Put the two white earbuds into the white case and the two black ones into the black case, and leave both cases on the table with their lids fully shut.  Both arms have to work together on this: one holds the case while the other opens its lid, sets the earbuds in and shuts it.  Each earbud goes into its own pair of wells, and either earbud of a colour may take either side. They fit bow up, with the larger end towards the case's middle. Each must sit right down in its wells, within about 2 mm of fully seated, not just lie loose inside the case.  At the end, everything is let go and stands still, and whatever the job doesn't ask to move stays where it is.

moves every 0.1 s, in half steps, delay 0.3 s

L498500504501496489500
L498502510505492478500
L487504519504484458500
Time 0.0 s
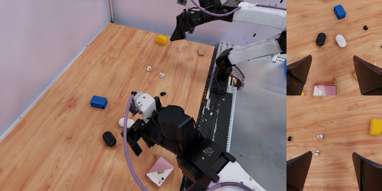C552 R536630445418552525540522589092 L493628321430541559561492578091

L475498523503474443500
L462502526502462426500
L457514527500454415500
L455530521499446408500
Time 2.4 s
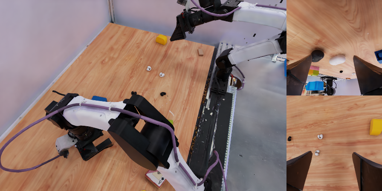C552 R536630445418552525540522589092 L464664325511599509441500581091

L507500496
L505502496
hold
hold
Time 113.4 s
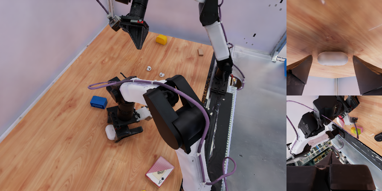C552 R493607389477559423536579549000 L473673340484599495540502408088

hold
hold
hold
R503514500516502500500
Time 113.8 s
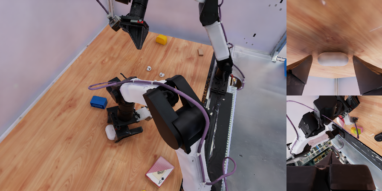C552 R493607389477559423536579549000 L473673340484599495540502408088

R507528499533502499500 L497500497
R517538486556500506500
R524538475575496513500 L497500497
R533528465590492525500
R533516471600494534500
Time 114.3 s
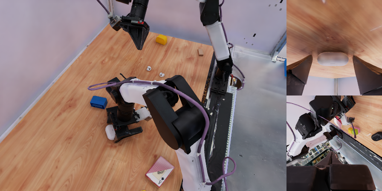C552 R494609390476566429537574557000 L473673340484599495540502409088

R527498489602500546500 L500500500500502500494
R518484503601506554500 L500500500500502500494
R510468512590510563500 L500500500498502501481
R504454515581512568500 L500498500500500500485
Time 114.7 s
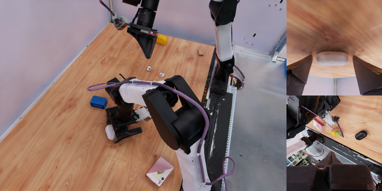C552 R505610380472587459521547586000 L473673340484599495541502409088

R490460516563512565500 L500498500500500500478
R473470514548514562500 L500498500500500500487
R454500517532516552500 L500498500500500500484
R441520517521514542500 L500498500500500500485
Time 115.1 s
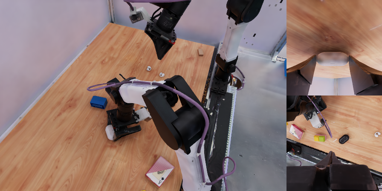C552 R514604376449586490508516598000 L473673340484599495540502408068

R438522512512512534500 L500496500500500500485
R438512504507510528500 L500494500
R449496500505506525500 L493480495495502504490
R459488500504506520500 L488466492492504509490
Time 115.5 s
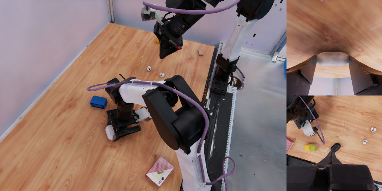C552 R513608378437578502510505599000 L473673340484599495540502408068

R467488501505504516500 L485430469479510522490
R473490502506504513500 L483394447465518533490
R477490503507504512500 L488354435449530552490
R477492503507504512500 L499328429435542563490
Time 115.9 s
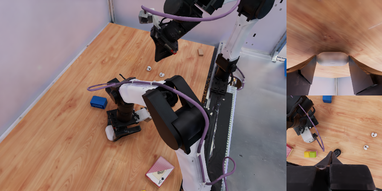C552 R510609378433574502510507599000 L472673338482598492539499408068

R480494504506504511500 L519328444421552574490
R486498501505502506500 L529336456411558580490
R494502499 L536352484412560585490
R497504497 L541360506419560587490
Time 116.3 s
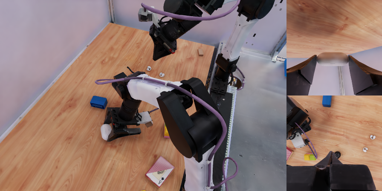C552 R508607378430571505512506599000 L472654330456587475525485404068

R501508494 L548364546439558586490
R502508496 L559368578460558584490
R500508497 L568374615488552574490
R502508499 L576386634508546563490
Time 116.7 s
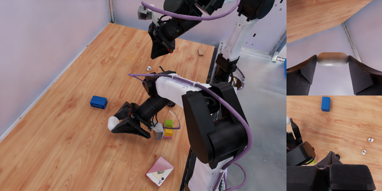C552 R507607379428569506512504599000 L481641330422554468505454411068

R502506499 L572412655537534545490
R502504499 L569438673559526532490
L567458680581518517490
L567466683596514504490
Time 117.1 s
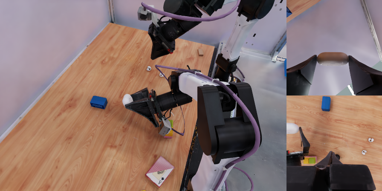C552 R507607378428570506512504599000 L493629353405530493492454412068

L547464627578506504490
L527466568554502503490
L511474520531498503490
L505476506519498505490
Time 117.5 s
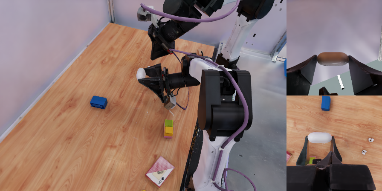C552 R506607378429570506512504599000 L502627377404528510485484402068

L504478505517498505490
L504478505514498504490
L503478503511498504490
L501480502509498505490
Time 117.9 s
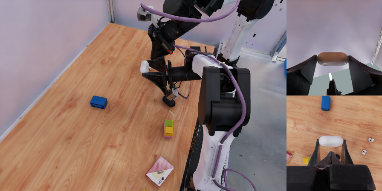C552 R506607378429570506512504599000 L503627380405527512485491401068

L502484499505500503490
L502490499
L502492499
L502492496
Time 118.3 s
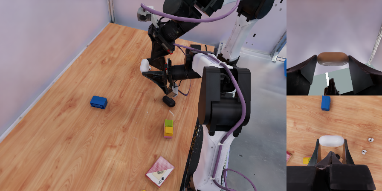C552 R507608378429570506512504599000 L503625380404526513486497401068

L502494496
L502496496
L502496496
L500496497
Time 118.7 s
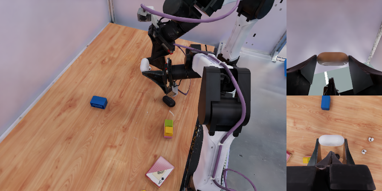C552 R507608378429570506512504599000 L503624380404525513486497401068

L500496497
L502498499
hold
hold
hold
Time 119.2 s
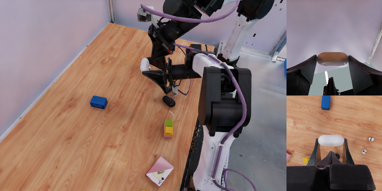C552 R507608378429570506512504599000 L503624380404525513486497401068

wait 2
R496504498
R492508496499498498500
R485514494
R477522493497498497500
R473520496
R471514496
R473506502
